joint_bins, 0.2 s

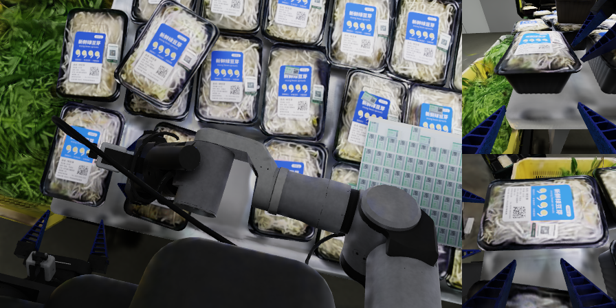R joints -62 -12 74 -86 -53 48 -95, 260 216 60, 0 65 -76, 100 0 0, 66. L joints 42 36 -36 -92 49 -54 115, 144 293 27, 96 3 -26, 4 -100 0, 103. Camera 143 -12 1122, 17 4 -98, 21 -98 0

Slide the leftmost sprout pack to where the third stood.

129 124 128 125 127 128 128 162 128 132 130 122 132 136 129 255
